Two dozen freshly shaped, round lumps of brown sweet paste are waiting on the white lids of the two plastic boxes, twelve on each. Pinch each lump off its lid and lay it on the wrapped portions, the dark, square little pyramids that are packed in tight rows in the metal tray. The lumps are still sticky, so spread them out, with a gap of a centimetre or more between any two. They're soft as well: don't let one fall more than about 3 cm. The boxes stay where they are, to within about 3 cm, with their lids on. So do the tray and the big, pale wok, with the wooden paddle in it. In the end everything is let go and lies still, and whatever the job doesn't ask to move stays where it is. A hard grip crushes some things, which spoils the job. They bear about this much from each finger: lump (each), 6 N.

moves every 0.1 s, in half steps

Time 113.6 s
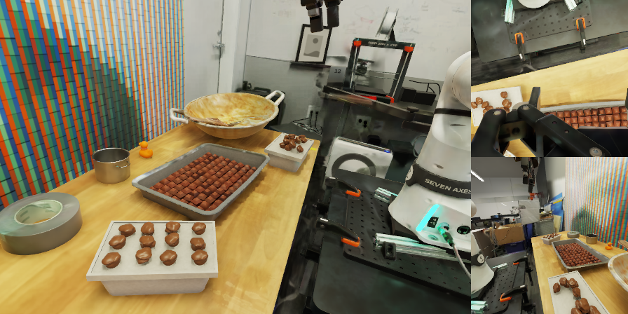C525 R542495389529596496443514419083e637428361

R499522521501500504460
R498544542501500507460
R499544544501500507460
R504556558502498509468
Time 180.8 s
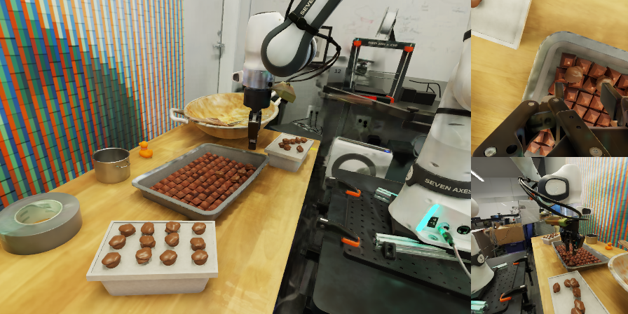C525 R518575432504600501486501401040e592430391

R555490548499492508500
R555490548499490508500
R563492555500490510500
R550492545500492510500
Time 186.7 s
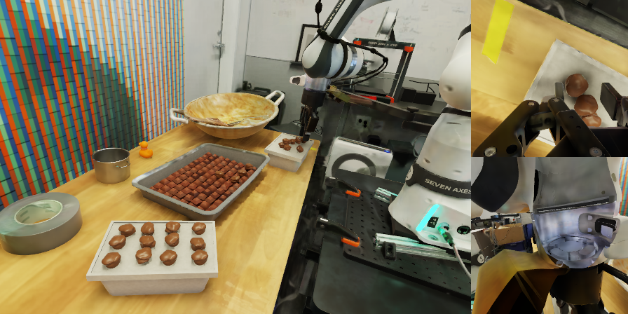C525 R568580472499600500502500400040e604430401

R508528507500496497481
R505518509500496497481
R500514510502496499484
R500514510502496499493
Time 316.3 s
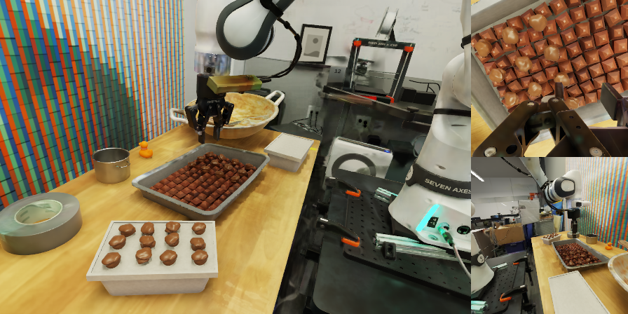C525 R486566413501600500423500437040e581435388

R505472428500506500500
R505472425500506500500
R506470422501506502500
R507470414501508502500
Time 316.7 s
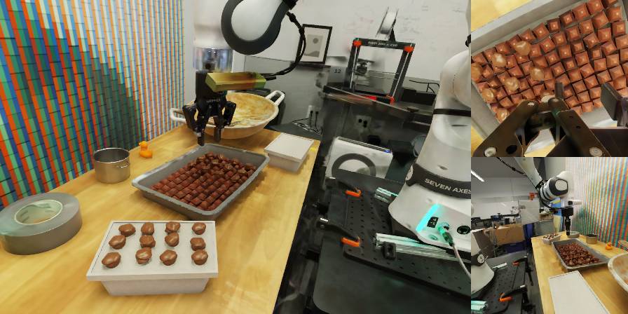C525 R487562402501600500421501439040e585432384

R505474428500506503500
R504472424498506501500
R504470424500508500500
R504468414500508500500
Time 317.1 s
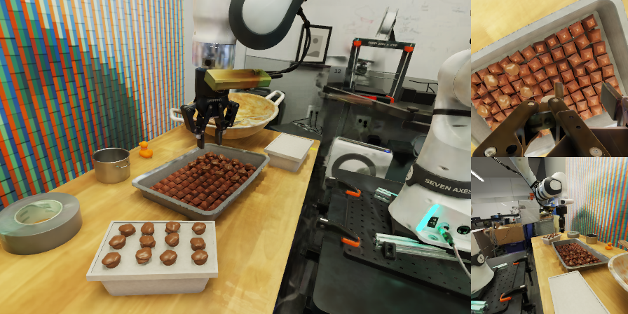C525 R488559391501600500419501441040e588431381

R501472426498506501500
R500470422498506501500
R501470420498508501500
R501468410498508501500
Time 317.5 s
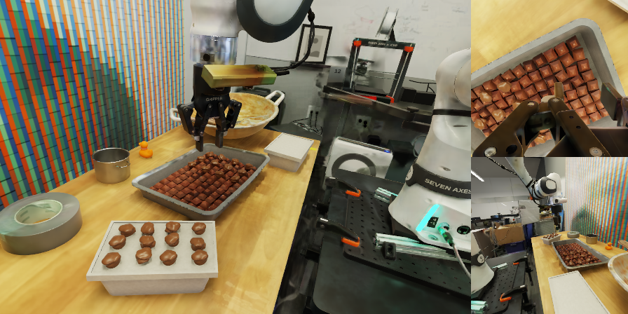C525 R489556379501600501417501444040e591429378

R501472423498506501500
R501472420498506501500
R502470418498508501500
R500470412498508501500
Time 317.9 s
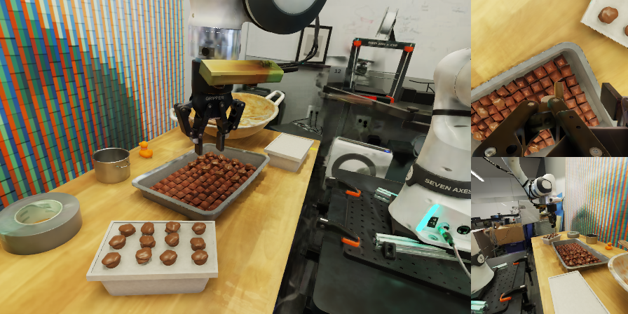C525 R490552368501600501416501446040e593429375

R498472423497508502500
R496472430497506502500
R495474441497506502500
R494478446497506500500
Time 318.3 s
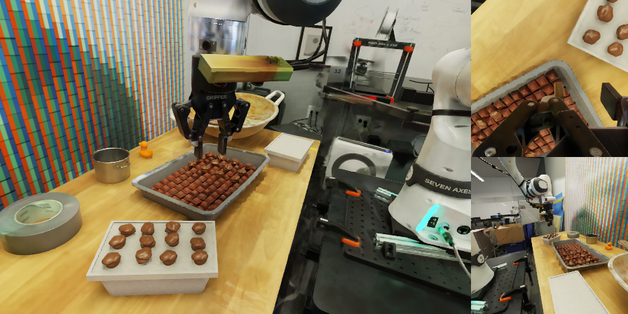C525 R491550358500600501414501448040e595428373

R494480449
R490480455
R488482459
R487482464
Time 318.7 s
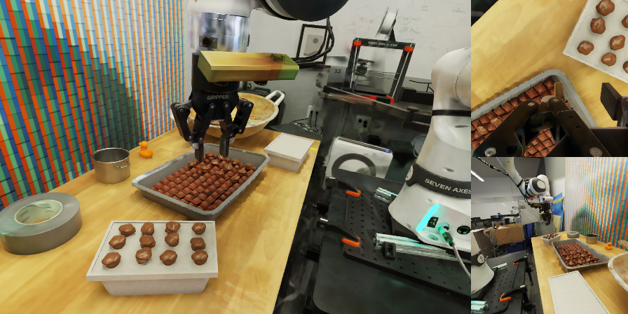C525 R492549354501600502414501449040e596428372

R487484467496504501500
R487484467
R487482467
R487484470
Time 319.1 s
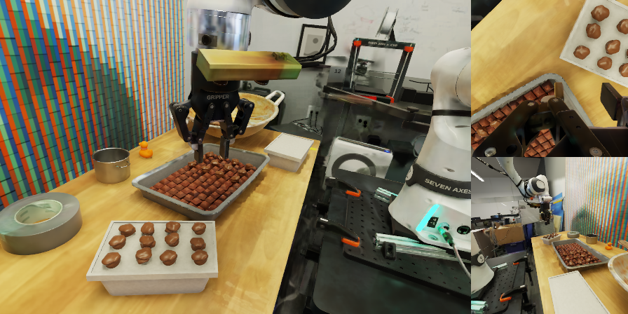C525 R492548351500600502413501451040e596428372

R486484475
R487486480
R487488483
R488488484
R488490484
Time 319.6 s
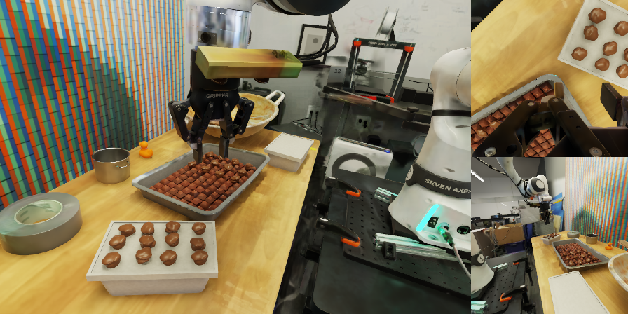C525 R491547350500600502413501451040e596428371

R488490484
R490496487
R494500492
R498504497
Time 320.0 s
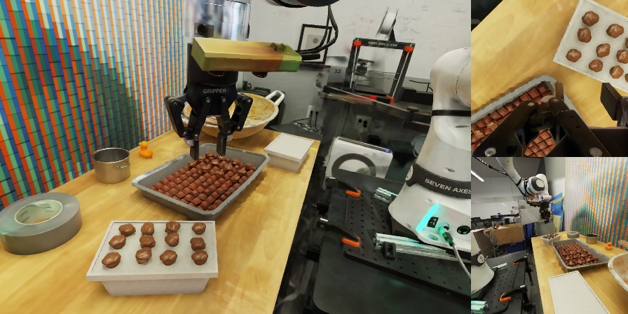C525 R490545348500600501413500451040e596428371

R497506500
R497508500
R497506500
R497504500
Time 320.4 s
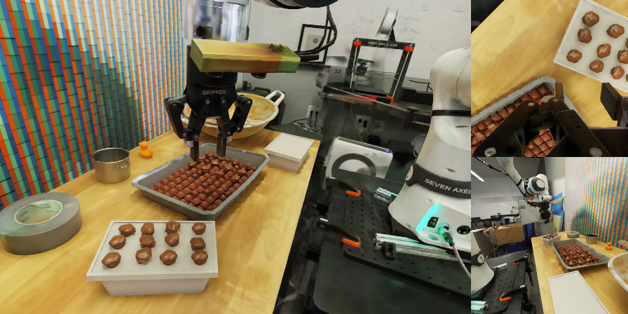C525 R490546348500600500412500452040e595428371

hold
hold
hold
hold
hold
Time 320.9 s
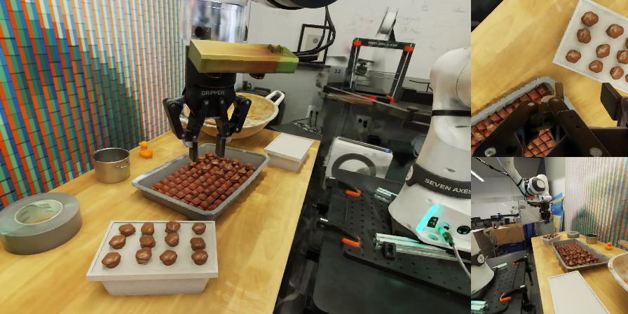C525 R490546348500600500413500451040e594428371

R481520492500504500500
R461540482500510500500
R442560474500516500500
R425574469501518502500
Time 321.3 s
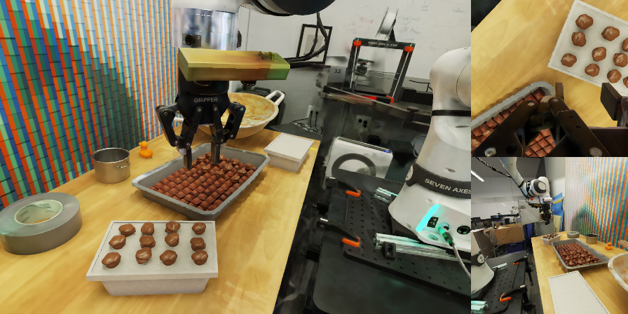C525 R487550345502600498411501454040e590430372

R420576471502518503500
R416578474504518505500
R414576473504518505500
R415570475504518505500
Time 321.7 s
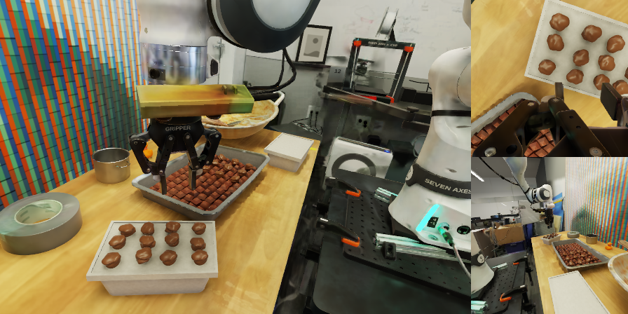C525 R478560341503600498408502461040e577437371

R414568473504518505500
R412566472505518506500
R415562472505516506500
R433548479505512506500
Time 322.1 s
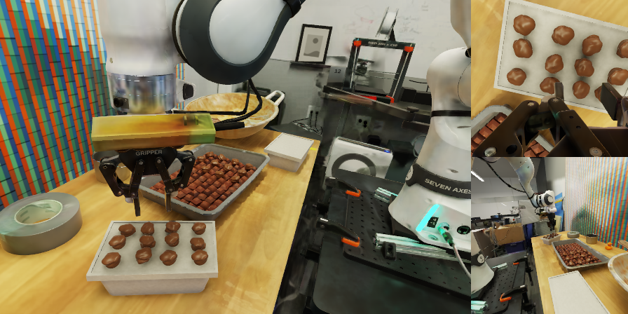C525 R468569337503600498406502467040e566444370

R438538482505512506500
R443528486505512506500
R447520488505510506500
R453518488504510505500
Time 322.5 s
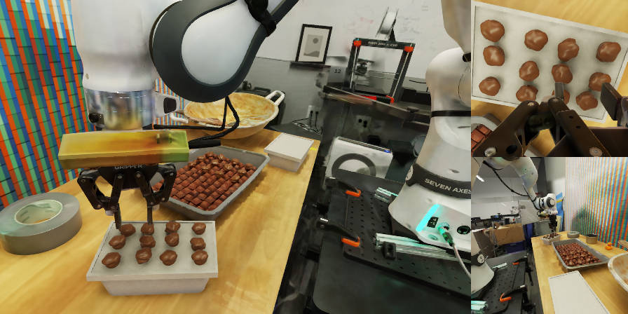C525 R462573334501600498405501470040e560450368

R461516492505508504500
R468514495505508504500
R473512498506508501500
R476512498506508501500
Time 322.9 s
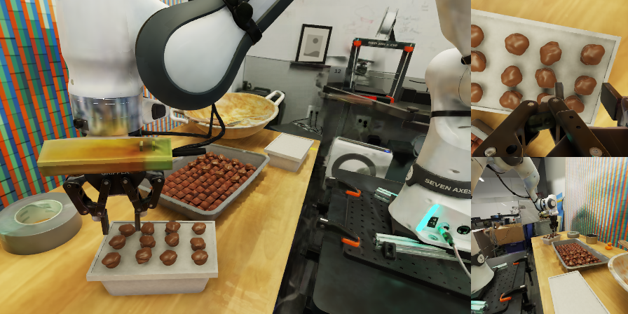C525 R457575333501600497404500472040e557453368

R477510500506508501500
R480510500506506501500
R486508501506506501500
R490506503506504501500
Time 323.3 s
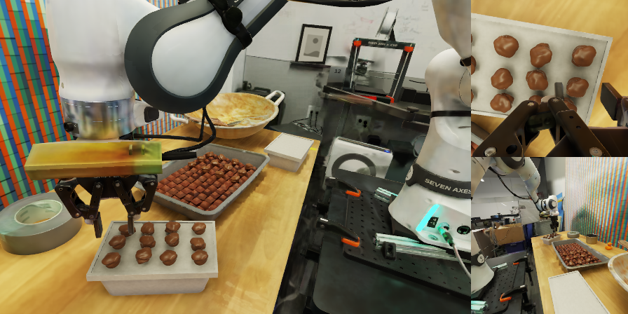C525 R455576332501600497404500473040e556455367

R494504505508504501500
R496502505508504501500
R498502507508504501500
R498502507506504501500
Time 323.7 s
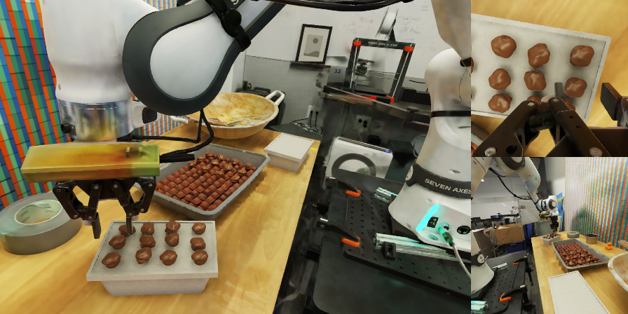C525 R455576332500600498404500474040e555456367

R498502507506504501500
R499502506
hold
hold
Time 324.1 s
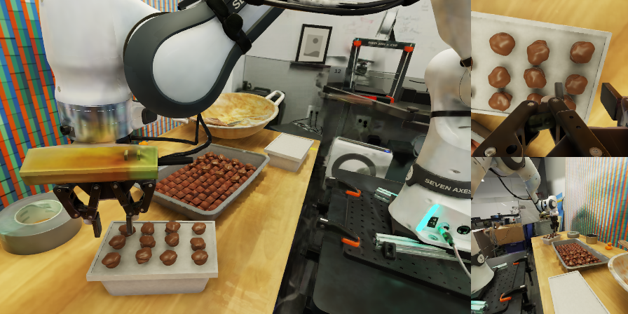C525 R455576333500600500403500475040e555456367

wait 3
R491514502498500501500
R480528503498500504500
R480540503
R483548501
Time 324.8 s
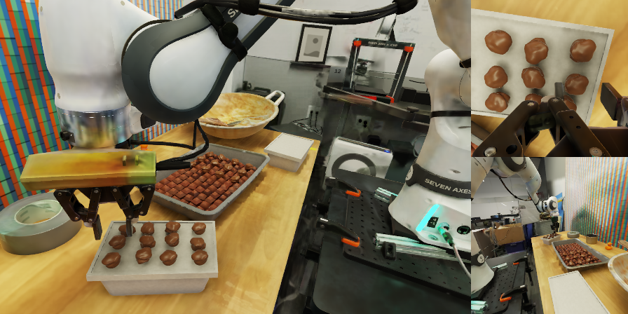C525 R454579334501600501403501476040e554458367

R492538496497498502500
R501524494
R499510493497498502482
R495500494498498504482
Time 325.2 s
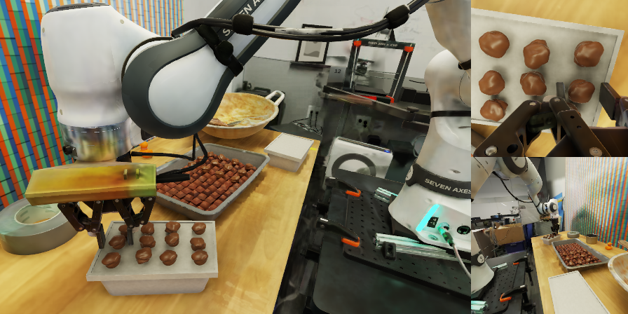C525 R454583334502600501403502476034e552460366

R496498495498498504485
R499500496498498504493
hold
hold
hold
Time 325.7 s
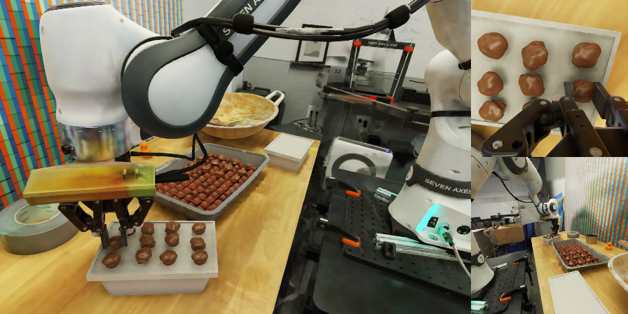C525 R454583333502600501403502475022e552460366

hold
hold
hold
hold
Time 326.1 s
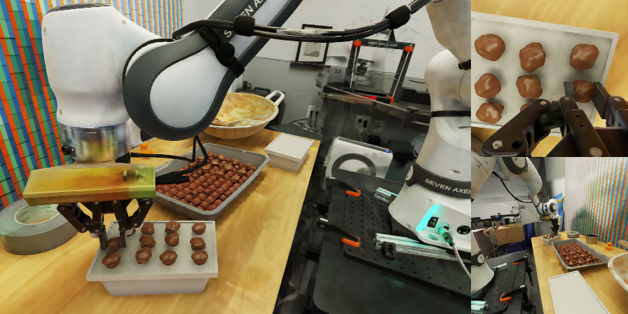C525 R454583333500600500403500475022e552460366

R504486502
R504474502
R504454502
R504436502
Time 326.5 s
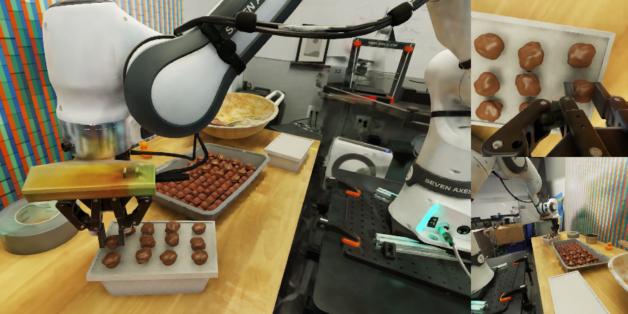C525 R453581333499600500403499475022e553459366

R507444502
R512458503
R518474504499500493500
R520486502499500493500
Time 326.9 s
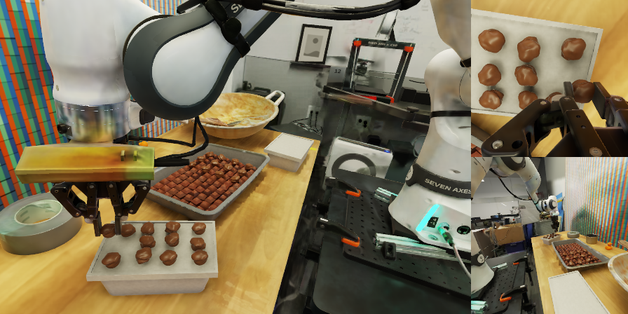C525 R452576333497600500403497475022e555456366

R516490501499500493500
R510492497
R505494496
R500496497
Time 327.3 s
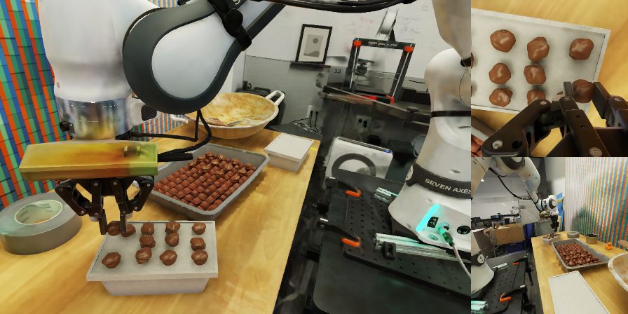C525 R454575333500600501403500475022e556456366

hold
hold
hold
hold
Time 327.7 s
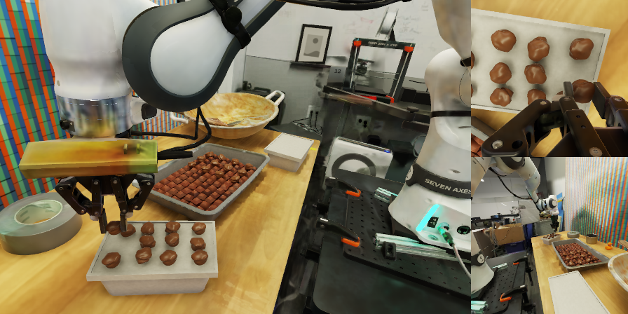C525 R454575333500600500403500475022e556455367

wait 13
R516504523500492500500
R532504548500484500500
R537504555500484500500
R550500568498482501500
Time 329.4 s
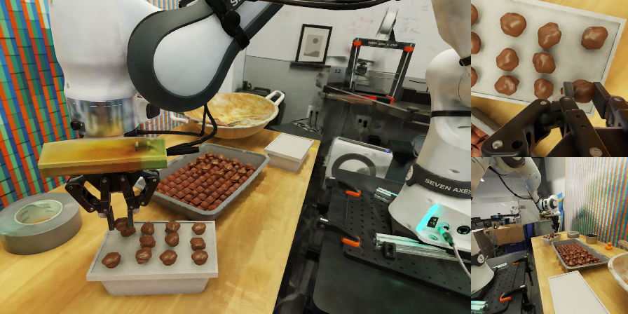C525 R456576338502600500405502470022e556454369

R558494571498482504500
R567490577499480506500
R561488562499484506500
R565488564499484506500
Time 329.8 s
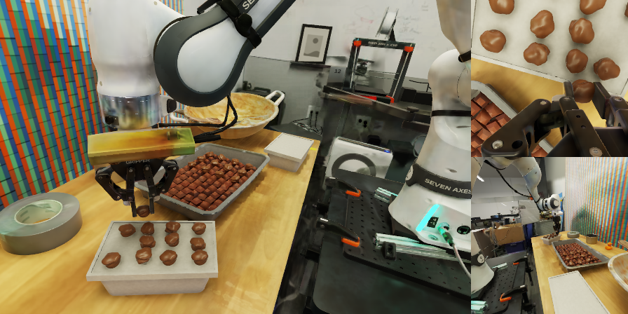C525 R462577349503600500408503462022e560450374

R566488565499482506500
R571490572498480507500
R561490559498484507500
R563490562498484507500
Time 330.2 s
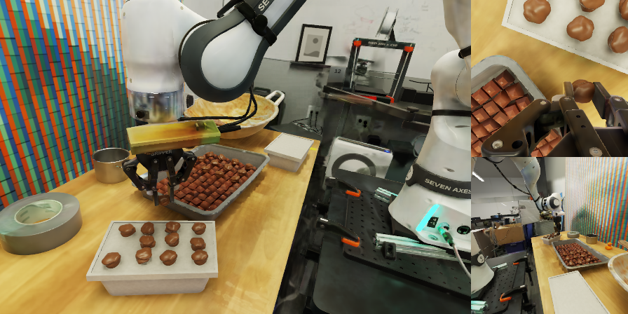C525 R469577359503600500411503454022e564445377

R565488564498482507500
R568490571499480506500
R558488559501484507500
R558488561501484507500
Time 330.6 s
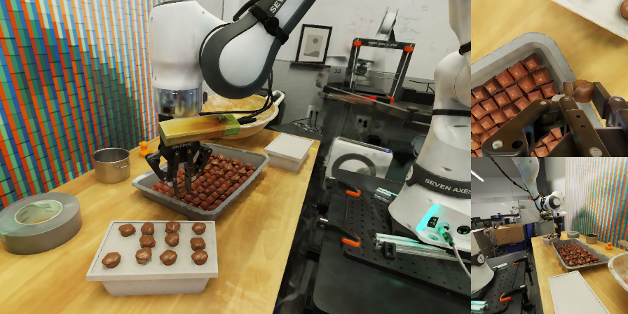C525 R476577369504600500415503447022e569442380

R561488562499484508500
R567488570499482508500
R558488559499484508500
R559488563501484507500
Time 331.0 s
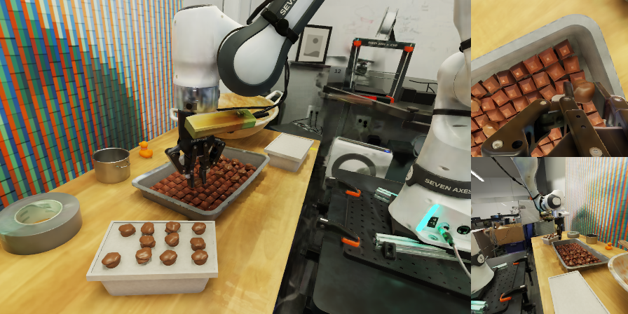C525 R484578379503600500420502441022e574439383

R559486563501482507500
R564488569501480507500
R554486557501484507500
R554494560501484507500
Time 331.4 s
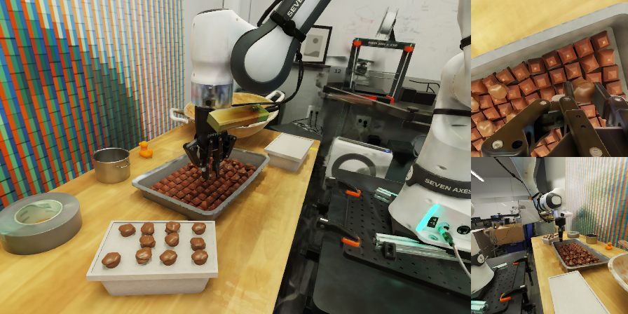C525 R491578389504600499425502434022e578436385

R555502561501482507500
R556510565501480507500
R547508554502484509500
R532520541502490509500
